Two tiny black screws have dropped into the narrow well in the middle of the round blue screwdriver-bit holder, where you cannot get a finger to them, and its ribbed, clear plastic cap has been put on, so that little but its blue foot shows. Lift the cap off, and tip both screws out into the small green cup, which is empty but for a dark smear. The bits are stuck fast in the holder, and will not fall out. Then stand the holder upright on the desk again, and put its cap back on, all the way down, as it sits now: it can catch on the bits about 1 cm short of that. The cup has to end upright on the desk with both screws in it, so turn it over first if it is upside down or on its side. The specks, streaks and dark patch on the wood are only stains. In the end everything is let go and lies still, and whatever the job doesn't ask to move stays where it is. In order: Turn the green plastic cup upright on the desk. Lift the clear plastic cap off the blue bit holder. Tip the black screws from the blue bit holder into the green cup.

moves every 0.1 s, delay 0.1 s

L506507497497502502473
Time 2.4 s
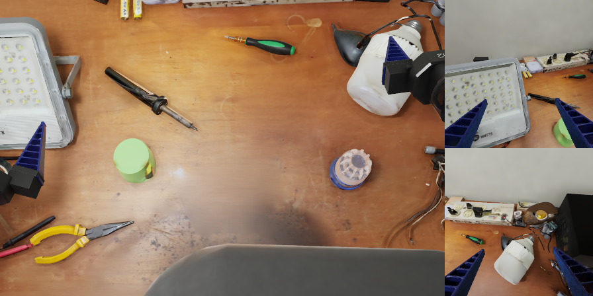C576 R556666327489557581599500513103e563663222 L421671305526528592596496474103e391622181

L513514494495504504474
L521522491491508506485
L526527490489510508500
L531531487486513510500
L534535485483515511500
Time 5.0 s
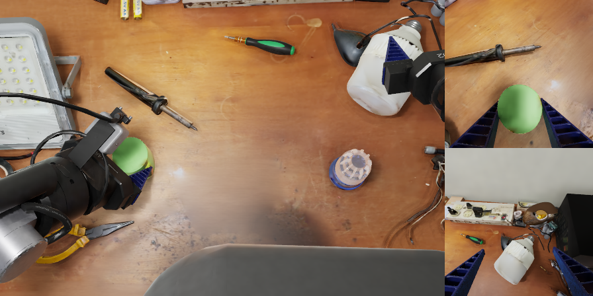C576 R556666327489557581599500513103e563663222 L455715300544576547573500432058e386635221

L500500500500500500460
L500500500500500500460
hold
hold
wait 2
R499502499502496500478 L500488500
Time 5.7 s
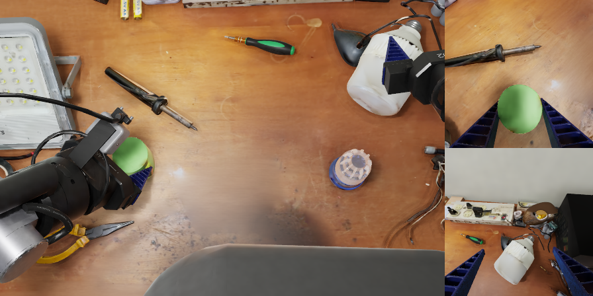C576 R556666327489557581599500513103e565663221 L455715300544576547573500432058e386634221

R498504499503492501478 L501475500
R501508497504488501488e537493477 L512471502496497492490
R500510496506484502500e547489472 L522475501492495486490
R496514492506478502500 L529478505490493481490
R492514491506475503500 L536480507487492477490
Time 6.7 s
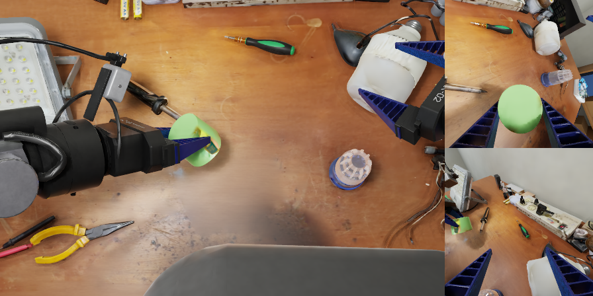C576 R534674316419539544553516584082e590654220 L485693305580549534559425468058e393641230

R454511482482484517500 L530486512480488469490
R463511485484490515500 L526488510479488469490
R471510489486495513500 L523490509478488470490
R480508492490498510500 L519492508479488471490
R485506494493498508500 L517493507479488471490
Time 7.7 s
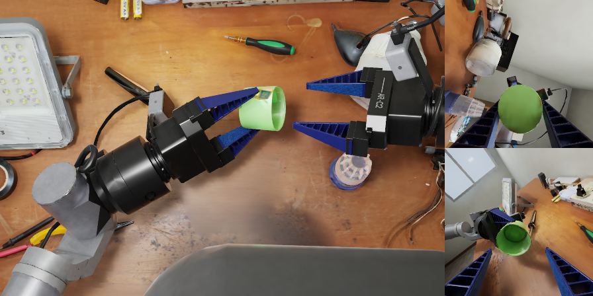C576 R515680309404522519528551581082e582656232 L504683312584492554469412536058e424662220

Re494503500 L502500502494496492490
Re494503500 L500501501496497496490
Le497499500
Le495499502
hold
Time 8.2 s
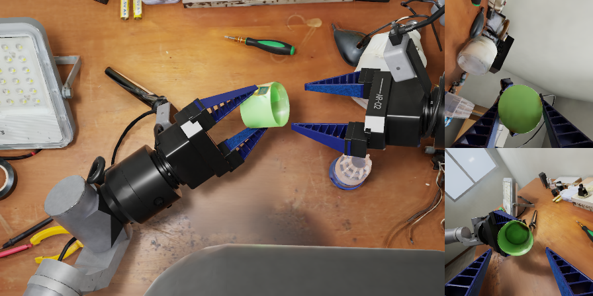C576 R515680308404522519528552581082e581656232 L505683312581489558461417540058e427663218

hold
hold
hold
hold
hold
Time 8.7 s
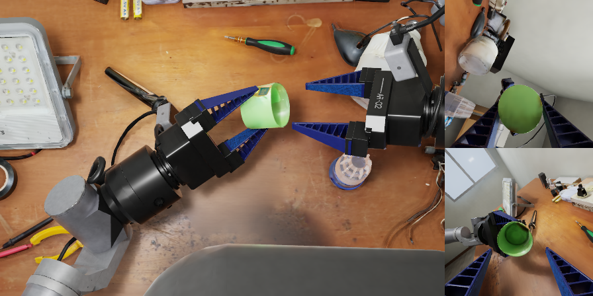C576 R515680309404522519528552581082e580657232 L505683312581489558461417540058e427663218

R489502499
R477505499
R471506501500500501489
R472506503500500501489
R484504502500500500460
R495502500500499500460
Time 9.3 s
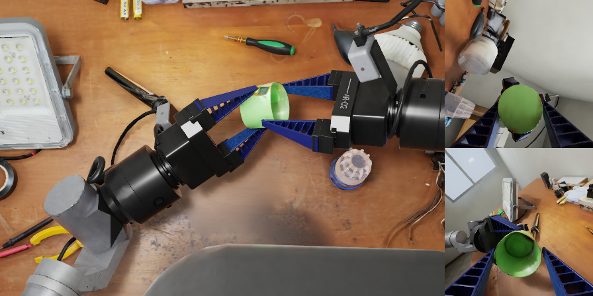C576 R503682309404521519528551581063e576658233 L505683312581489558461417540058e426663218

R500501500500500500460
R500501500500500500460
R500501500500500500460
hold
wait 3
L500500500500501500524
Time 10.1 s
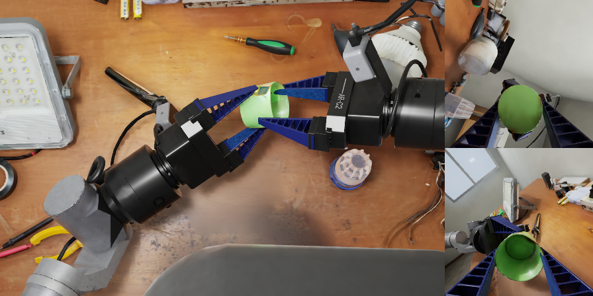C576 R503682309404521519527551581063e575658233 L505683312581489558461417539058e426663218

L500500500500500500524
L500499500500500500520
hold
hold
hold
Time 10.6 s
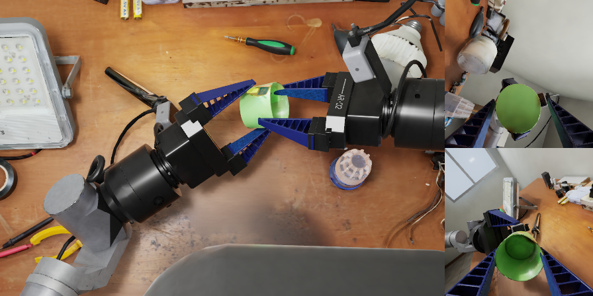C576 R503682309404521519527552581063e576658234 L505683312581489558461417539080e425663217

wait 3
R500501502500499496490 L493502496
R500502504499499492490 L487502491
R499501505500497487490 L480503487
R498503505501496484490 L477502484
R499503505501495479490 L479503486
R501505503501494476490 L483502489
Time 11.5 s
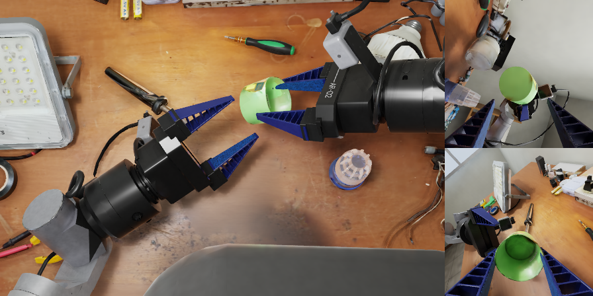C576 R504685312412546515537545581063e578654241 L496685306581490557461417540080e422662213

R502507504503493472490 L491500495
R502513505503492468490 L497499499
R502518506503492469490
R502522506504493471490
R503527504503494474490
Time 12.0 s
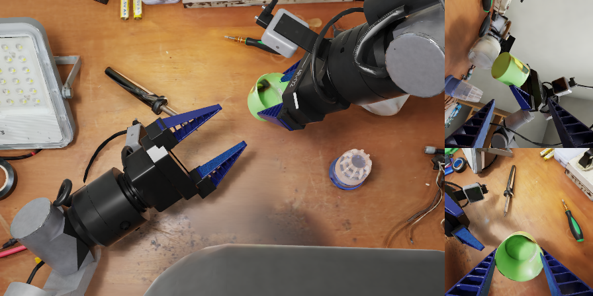C576 R506693316447584510545518588063e576646257 L494685304581489557461417540080e421661211

R500527503503494478490
R502528503502496482490
R502527501501497485490
R502526500501499491490 Le495499503
R500524499500499495490 Le495499503
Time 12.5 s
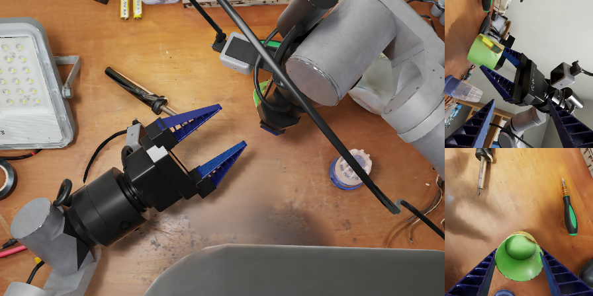C576 R507707317473596512542501591063e567643264 L493684304581489558461417539080e420661211

R501522499
R500520499
R500512499
R500505498e503498501
Re503498502
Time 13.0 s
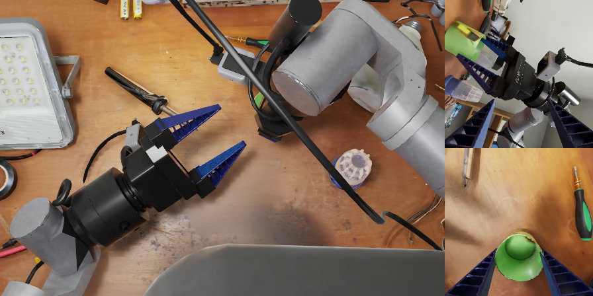C576 R507714317475596511541500591063e565644263 L494684304581489558461417540080e419660211

hold
hold
hold
R501501499500500500519
R500501499500500500519
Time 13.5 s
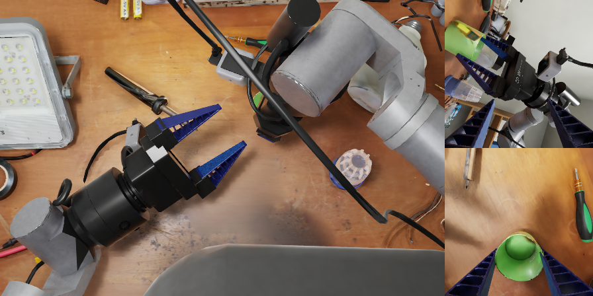C576 R507714317475596511541500591065e565644263 L494684304581489558461417540080e419660211

R500500500500500500516
hold
hold
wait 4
R503489498
R506478497
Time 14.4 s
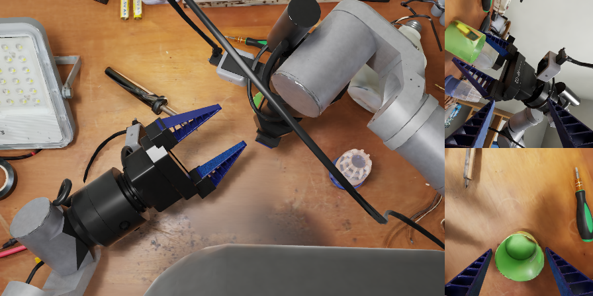C576 R508713317475596511541500591081e567643263 L494684304581489558461417540080e419660211

R508467497
R509461497
R520464487504502506500
R531469477507503512500
R540474467507504513500e566501451
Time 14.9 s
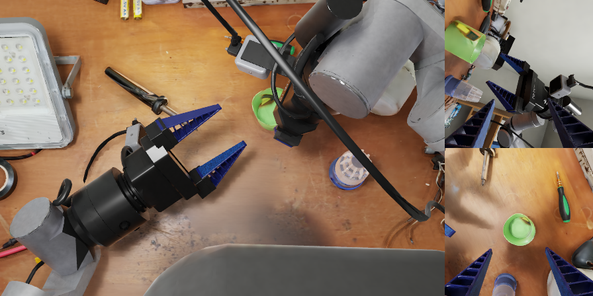C576 R517696311468593516543500590081e580641256 L494684304581489558461417540080e419660211

R538471467507504513500e563494444
R541478464507503513500
R544486464508504514500
R540507467507505512500
R534522473505504511500
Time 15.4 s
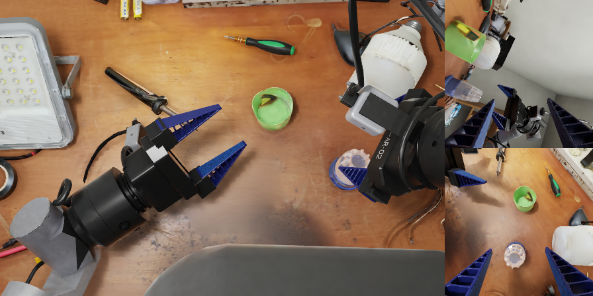C576 R537688295448580531549498587081e606639225 L494684304581489558461417540080e419660211

R523527479502503508500
R518525489501504504500
R506513495501502502500
R502504498
hold
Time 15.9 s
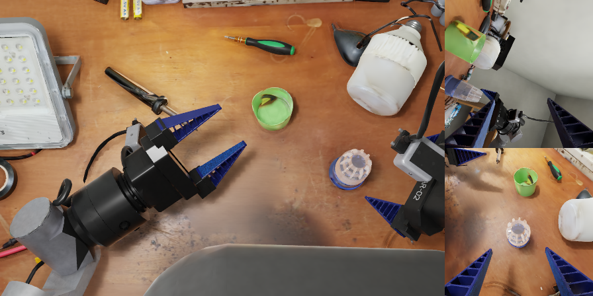C576 R544697289443575534552500586081e608637206 L494684304581489558461417540080e419660211

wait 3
R494507504
R488515507
R483521508
R482523509
R484521508499500501480
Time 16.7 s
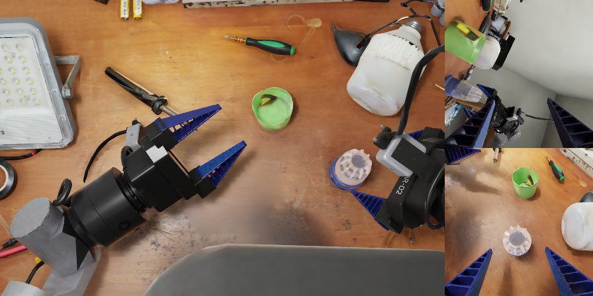C576 R538704292443575535552499585081e604642208 L494684304581489558461417540080e419660211

R486518506499500501480
R492511503500500500460
R496504501500500500460
R500501500500500500460
R500501499499500500460
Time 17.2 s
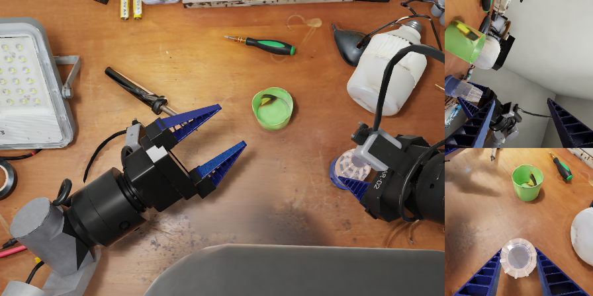C576 R535709294443574535552500585048e600646211 L494684304581489558461417540080e419660211

R500501499499500500460
R500501499500500500460
hold
hold
hold
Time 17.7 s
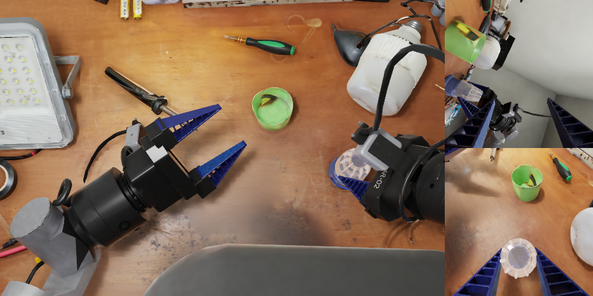C576 R535709294443574535552500585048e601646211 L494684304581489558461417540080e419660211

hold
R500490500 L503498495503500503500
R500480500 L507496491506500507500
R500473502 L512494483509501511500
R500472503 L515492479511501514500
R501471503 L519492475515502518500
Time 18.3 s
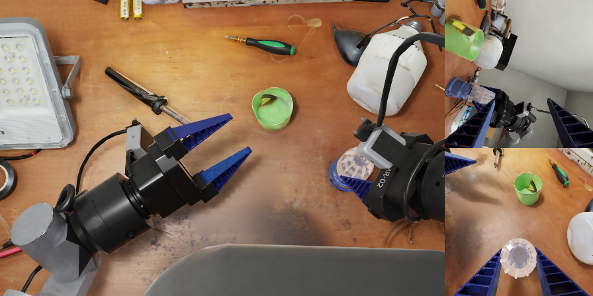C576 R534701293443575534552501585047e603643212 L498683299583495556475407529080e416658207

R501471503 L521492472518504521500
R509469503501504499490 L524495470521506524500
R516468503500509499490 L526499469524508526500
R524466503500512498490 L526505472525511526500
R529464503500514498490 L525509476525512526500
